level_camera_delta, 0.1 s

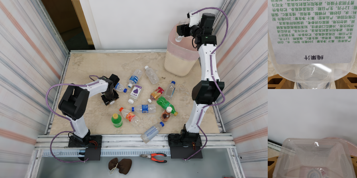R 294 567 757, -29 31 90, 94 -8 33, 62. L -166 940 434, -1 100 1, 82 0 57, 46. Camera 962, -1 87 49, 100 1 0

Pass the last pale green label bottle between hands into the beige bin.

R521548521481511512495 L501500499500500499492
